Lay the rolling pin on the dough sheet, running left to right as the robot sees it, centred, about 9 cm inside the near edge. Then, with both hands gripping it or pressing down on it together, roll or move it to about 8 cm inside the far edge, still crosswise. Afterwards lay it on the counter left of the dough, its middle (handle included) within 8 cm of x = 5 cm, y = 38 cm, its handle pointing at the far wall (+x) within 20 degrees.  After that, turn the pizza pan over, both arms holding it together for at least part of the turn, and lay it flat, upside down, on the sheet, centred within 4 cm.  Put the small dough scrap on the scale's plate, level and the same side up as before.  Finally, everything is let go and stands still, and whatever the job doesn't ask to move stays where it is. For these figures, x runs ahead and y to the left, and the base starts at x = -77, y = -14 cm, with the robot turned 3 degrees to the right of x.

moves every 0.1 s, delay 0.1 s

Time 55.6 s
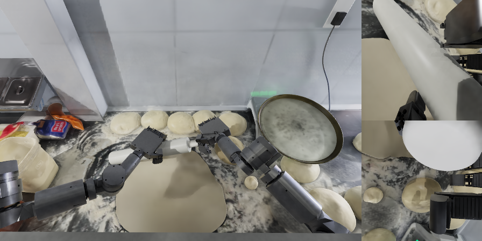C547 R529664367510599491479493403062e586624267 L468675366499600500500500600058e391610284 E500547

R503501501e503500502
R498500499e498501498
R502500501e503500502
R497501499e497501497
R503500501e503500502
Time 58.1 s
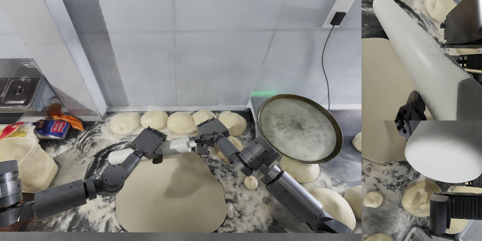C547 R530664368511599491479494402062e586624268 L468675366499600500500500600058e391610284 E500547

R498500499e498501497
R502500501e503500502
R497501499e498501497
R503501501e503500502
R498500499e498501497
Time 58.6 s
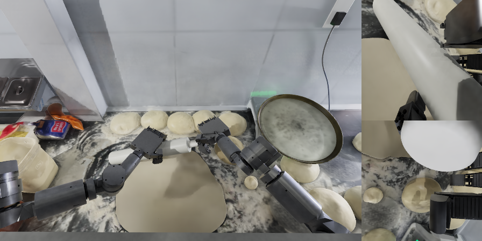C547 R528664367508599490479492403062e585625267 L468675366499600500500500600058e391610284 E500547

R502500501
R498501499
hold
hold
hold
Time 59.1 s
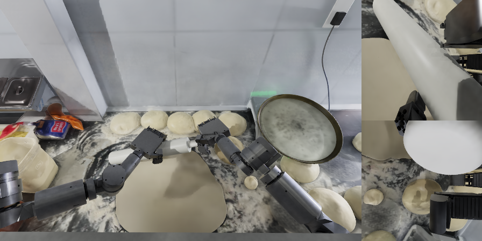C547 R530664367510599491479493403062e585625267 L468675366499600500500500600058e391610284 E500547

hold
hold
hold
R502500502e500501498
R508499506502501501500e500502496
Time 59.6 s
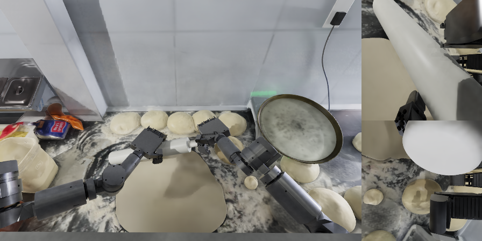C547 R530664368510599491479493403062e585625266 L468675366499600500500500600058e391610284 E500547

R517498512505503502500e502504493
R527498517507504502500e502504490
R537498520508505501500e502505488
R548499521510506500500e502505486
R557499518511507498500e501505483
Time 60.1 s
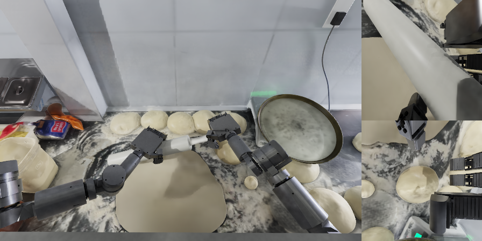C547 R547663377507600504471506405063e585627260 L468675366499600500500500600058e391610284 E500547

R564500513511507496500e501505481
R570501507512507495500e501505480
R574502499512508493500e500504479 L500500500499500500482
R575502491510508490500e500503479 L500500501500500500482
R572502484509507489500e501503480 L500500500500500499481
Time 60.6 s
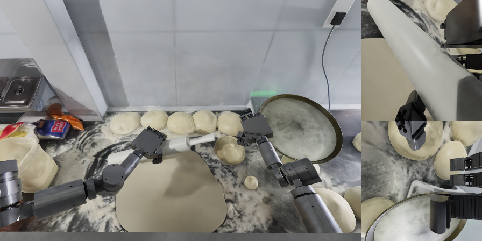C547 R586663379521595523460530414063e586629250 L468675367499600500500500600055e390610284 E500547

R568502478508505488500e499502481
R561502474507505488500e498501482
R553501472505504487500e498500484
R543501473504503490500e497500486
R534500476503502490500e498500489
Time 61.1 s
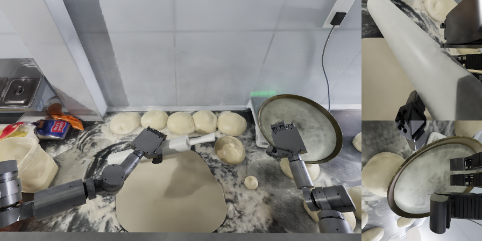C547 R618663365545584532462550422063e585629241 L468675366499600500500500600055e390610284 E500547

R523500482501501494500e498500491
R513501489500501496500e499500495
R504500496e499500498
hold
hold
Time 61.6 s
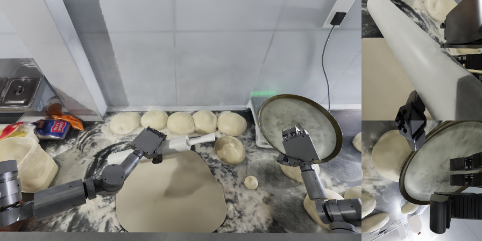C547 R625663360551580531464553423063e584629238 L468675366499600500500500600055e391611283 E500547

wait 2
L499499502501499500490e501502499
L497494505502494498490e505506495
L491489509503486495490e509512488
L480488511503479492490e513517482
L466489510503473492490e515519477
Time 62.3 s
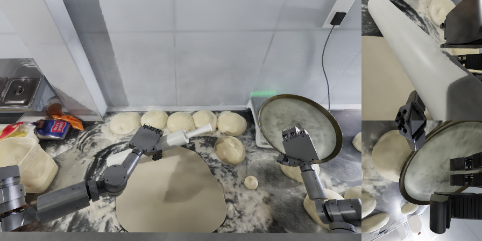C547 R625663360551580531464553423063e584629238 L464670370507600504481497598055e394615278 E500547

L450494505502468493490e518520473
L434501494500464493490e519520470
L419510480498460495490e519519467
L410517465496458498490e521516467
L410522448493459500485e519513467
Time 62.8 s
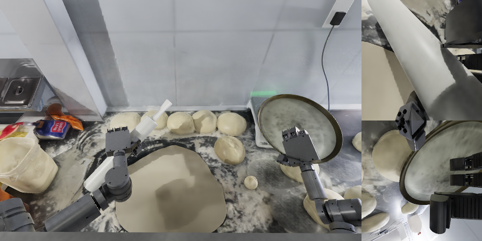C547 R625663360551580531464553423063e584629238 L425672365510599511421501562050e404624263 E500547

L415523436492461502487e517510470
L427522431492464503488e515508473
L442517434492470504488e513505478
L459511446494478503490e508504482
L477506466496488502490e504502489
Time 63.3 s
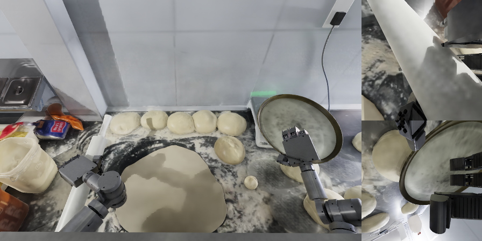C547 R625663360551580531464553423063e584629238 L389681332500600500400500505047e411628251 E500547

L493503488498496501490e502501496
L499501498
hold
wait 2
L500502502
L500504503499500500490
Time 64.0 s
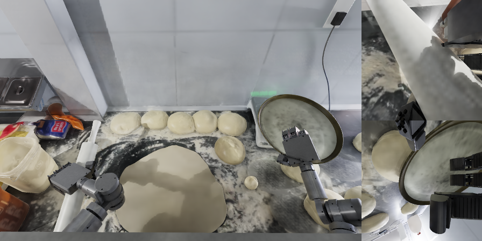C547 R625663360551580531464553423063e584629238 L386682329499600498400499500047e412628249 E500547

L500506505497500500490
L500508507497500500490
L501505505
L501505505498500500490
L500507506497500500490
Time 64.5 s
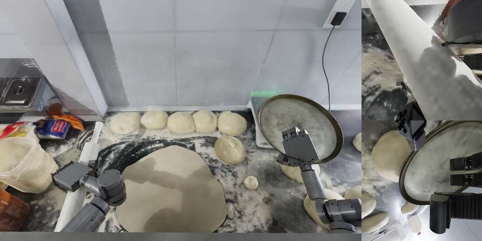C547 R625663360551580531464553423063e584629238 L386685331499600493400499500046e414627253 E500547

L500505505
L500505505499500499490
L500506505498500499490
L500505505
L501503503499500500490
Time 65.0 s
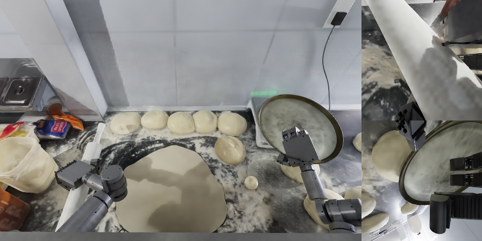C547 R625663360551580531464553423063e584629238 L386688334500599490400500500046e415626258 E500547

L501504502
L500505502
L500505502
L500504502
L500503501
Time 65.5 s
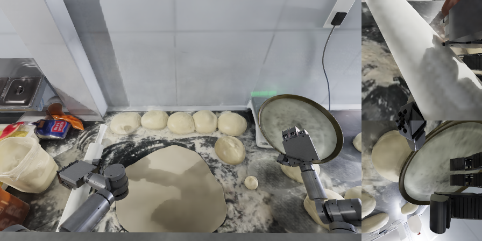C547 R625663360551580531464553423063e584629238 L386690334499599489400499501046e416625260 E500547

L500504501501500500490
L501504500
L501503500502500500490
L500503501
L500503500
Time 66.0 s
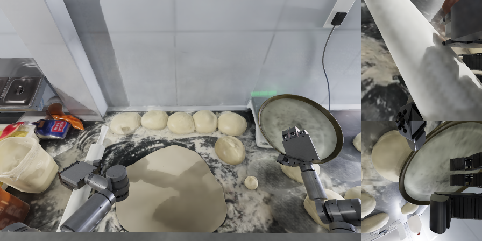C547 R625663360551580531464553423063e584629238 L387692335499600491400499501046e417624261 E500547

L500503500
L500503500
L500502500
L501502501502500500490
L501502501
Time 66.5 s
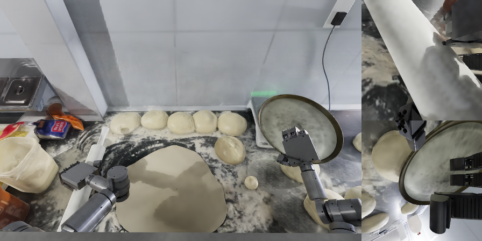C547 R625663360551580531464553423063e584629238 L386693335499600491400499501046e417624262 E500547

L500502500
L500503500
L500503501
L501503501
L501502501502500499490
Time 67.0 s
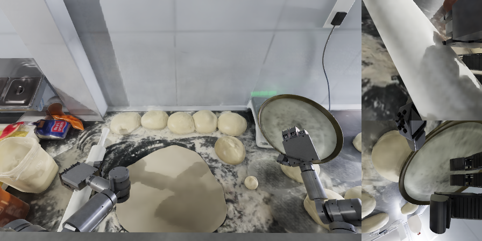C547 R625663360551580531464553423063e584629238 L386694335498600491400498501046e417623263 E500547

L500501500503500499506
L500501500
L501501501503499499514
L501501501503499499500
L500501500502500500500
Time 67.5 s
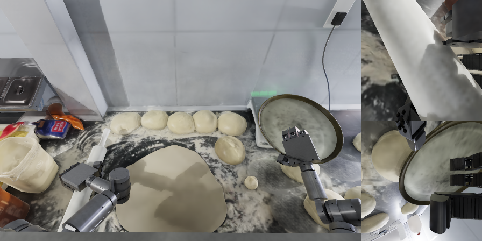C547 R625663360551580531464553423063e584629238 L387694335500600495400500501056e417623262 E500547

L500501499502500501496
L500500500503500500504
L500500500502500500507
L500501500502500500511
L500500500501500500512
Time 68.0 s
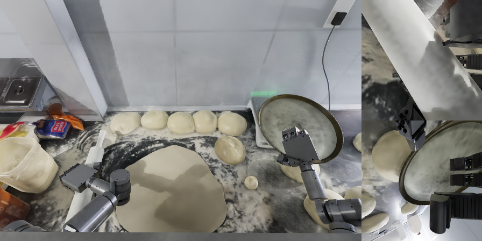C547 R625663360551580531464553423063e584629238 L387694335500600498400500501062e418624262 E500547

hold
hold
hold
hold
hold
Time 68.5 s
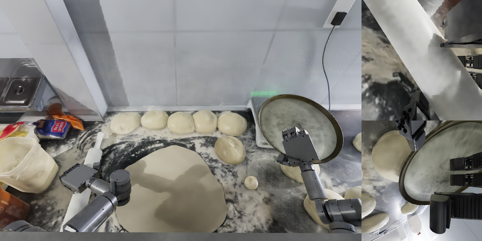C547 R625663360551580531464553423063e584629238 L387694335500600498400500501063e418624262 E500547

L500501500500500500525
L500501500500500500525
L500500500500500500508
hold
hold
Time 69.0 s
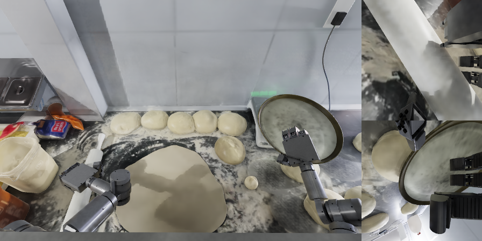C547 R625663360551580531464553423063e584629238 L387694335500600499400500501081e418624262 E500547

hold
L500501500500500500512
L500501500500500500512
L500500500500500500506
hold
hold
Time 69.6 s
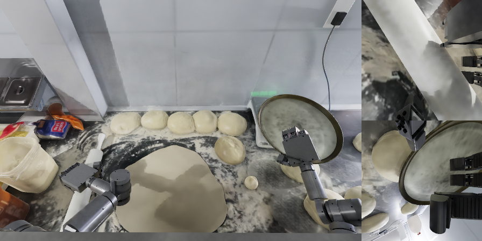C547 R625663360551580531464553423063e584629238 L387694335500600499400500501092e417624262 E500547

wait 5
R499503500 L500498500
R498506500 L500495500
R496509500 L500491500
R495511500 L500489499
R496511500 L500489500
R497511501 L500488500
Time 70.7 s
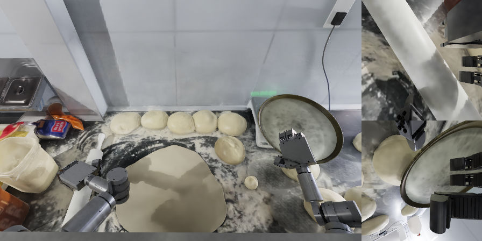C547 R623668360551580531465553423063e583628241 L387688336500600500400500501092e416625259 E500547

R499511504 L500488500
R500512505 L500488500
R501511505 L500488500
R501511506 L500489500
R501511506 L503490500
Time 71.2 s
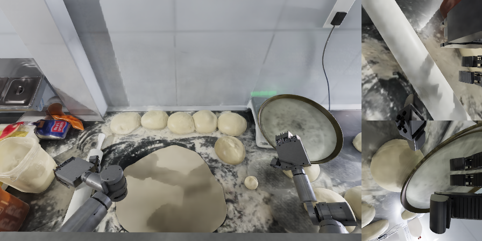C547 R622675362551580531465553423063e585628246 L387681336500600500400500501092e415626256 E500547

R501510506 L506490501
R503505508 L508491502
R506501509 L508491503
R507499509 L508491502
R507498510 L509491502
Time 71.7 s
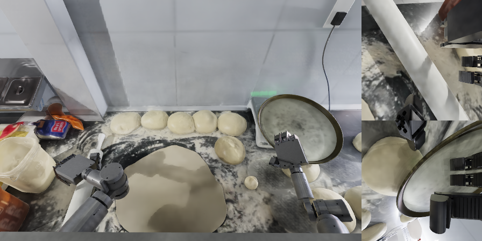C547 R624677366551580532465553423063e588628251 L390677336500600499400500501092e416626255 E500547

R505494507 L509491503
R503491504 L509491503
R501489502500499500500 L509491502501501499500
R499489500 L509492502502501498500
R500488499500498500500 L510493502505502495500
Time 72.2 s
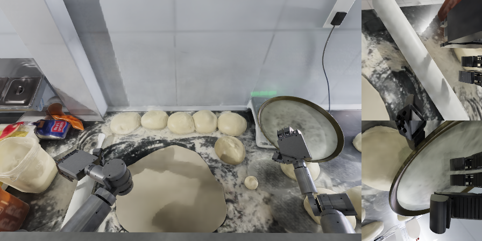C547 R626672368550580532465553423064e589628251 L395671338501600501400501502092e417626255 E500547

R500488499 L510494500507504493500
R501490500 L510495499508506491500
R500490501500499499500 L511495499508506491500
R502494504 L511495499508505491500
R505498506500498500500 L509496499507505492500
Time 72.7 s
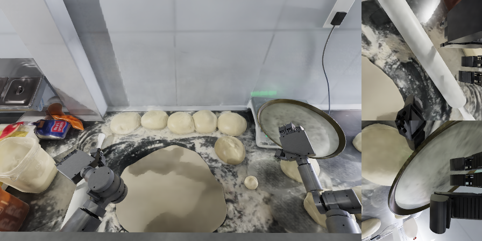C547 R626666369549580534467553422065e590629248 L402667338518597515402516512092e413628247 E500547

R504499505 L506498499505503495500
R504499506 L506498499504503495496
R504500507 L507497500505504494500
R504500507500499500500 L506497500505503494500
R503500504 L503499499503502497500
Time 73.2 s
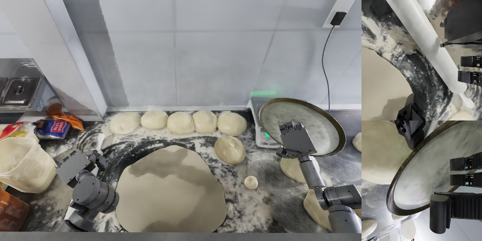C547 R628667372548581534468552421065e594629250 L405665338530592524406526520089e408630240 E500547

R502501503 L504499499503502497500
R502502503 L505498500504502496500
R502502503500499500500 L505498500504502496500
R501501503 L504498500503502497500
R501501502 L503498500502502497500
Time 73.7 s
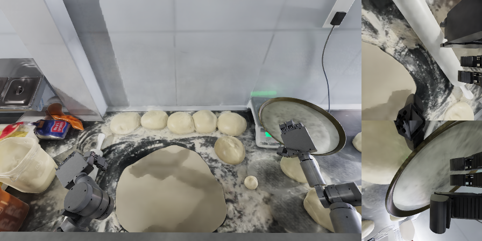C547 R629667374548581535469552421065e596628252 L407664338537589528408530525089e405630237 E500547

R501502501499499500500 L503499500502502497500
R500503500 L503499500503502497500
R500504499 L503499499502502498500
R500503500 L503499499502501498500
R500503500 L503499500502501498500
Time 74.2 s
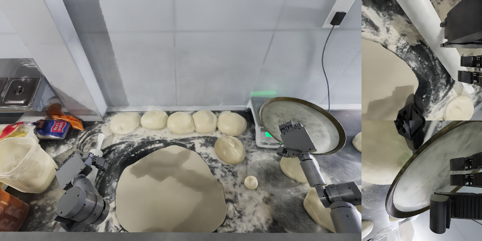C547 R629669374548581534470552420065e597628253 L409663338543585531411534529089e402630235 E500547

R500502500499500501500 L502500500501501498500
R499502500 L502500500502501498500
R500503499 L502500500
R500502499 L502499500501501499500
R500502500
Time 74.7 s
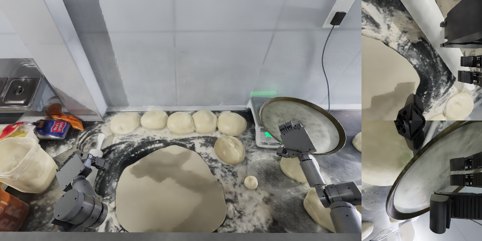C547 R629669374547581534470551419065e597628253 L410662338545583533412535532089e401630234 E500547

R499502500499499500500 L501500499501501499500
R499502499 L502499500502501498500
R500502499 L502500500502501498500
R500503500 L502500500
R500503500 L502499500501501498500
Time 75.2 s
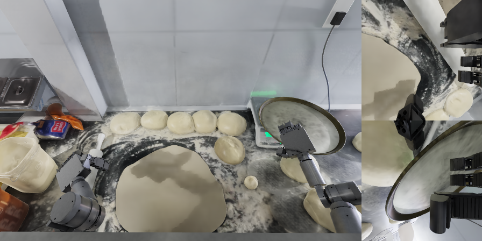C547 R629671373547582533470550419065e597628253 L411662338548581534413537534089e400630233 E500547

R500503499
hold
hold
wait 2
R502500500 L502500500501501499500
R505500500500499500500 L503499500502502498500
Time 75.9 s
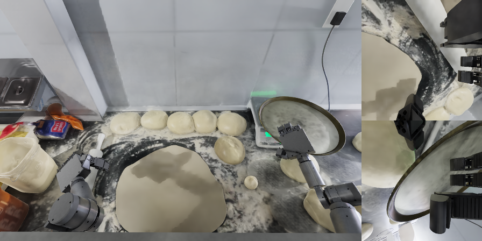C547 R629671373547582534471550419065e599628253 L412662338551579535415539536089e398630232 E500547

R509500499 L504498500504502496500
R512501499500498500500 L505497500505503495500
R513501499 L506497499505503495500
R514500498500498500500 L506498499505503495500
R513500498 L506498499505504495494
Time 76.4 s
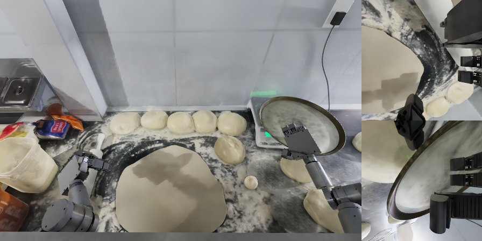C547 R636671372545582535473550418065e604628253 L415660338560570539421543544086e394630229 E500547

R514501499500498499500 L506497500505504495495
R514501499 L506497500504503495500
R514500499500498500500 L506497499504503495500
R513500499 L507497499505503495500
R514500499500498500500 L506497500505503495500
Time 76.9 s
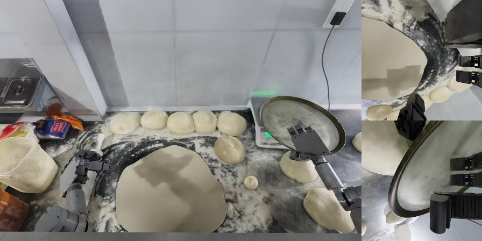C547 R642672372545582536476550417065e611627254 L418658338568560541428546552082e389629226 E500547

R511498498 L506497500505504495500
R510496498501499499500 L506497500505504495500
R506493498502499499492 L506497499505503495500
R502489498503499499491 L506497499505503495500
R500488498504500499494 L507498500505503495496
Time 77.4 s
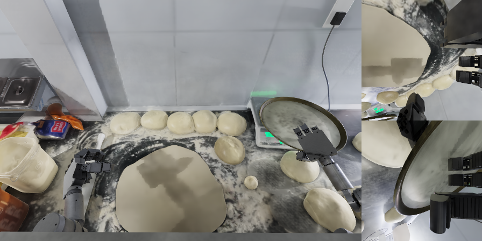C547 R646668371544581540479552417056e614626254 L422655338577548542437547562082e385628224 E500547

R500487498504500499492 L506498500505503495500
R500488497503500499496 L506497500505504495500
R500488497503500499493 L506497500505504495500
R500488498504500499496 L506497499505503495500
R500488498504500499492 L506497499505503495500
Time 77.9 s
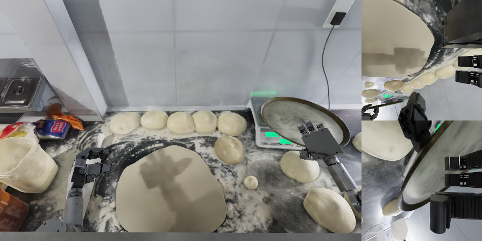C547 R646661370546576546480559422031e613627251 L426653338585533541447547571079e382627223 E500547

R500487499504500499494 L507498500505503495500
R501487500504500499491 L507498500505503495500
R502488501504500499494 L506497500505504495500
R502488501505500499490 L506497500505504495500
R501487501505500499495 L506497500505503496500
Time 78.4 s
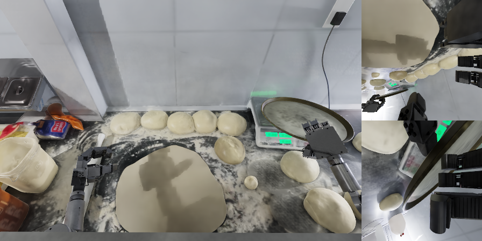C547 R647654369548572551481565426014e612627251 L429652337590521538456545578079e381627223 E500547

R501487502504500499500 L506497500505503496500
R501492501503500499495 L505498500503502496500
R501494501503500500500 L503499500502501498500
R500497501
hold
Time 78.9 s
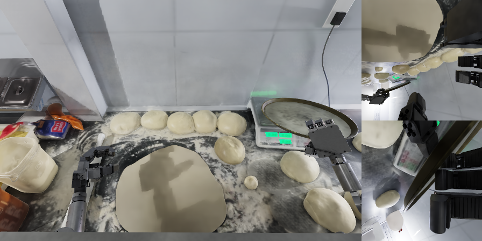C547 R647651370548569555481569430005e612627251 L431651337592515537461543581079e380627224 E500547

R500498499 L502499500501501499500
R500495499 L503499500502502498500
R500492499 L504498500503502496500
R500491498 L505498500504502496500
R500494498 L504499500503502498500
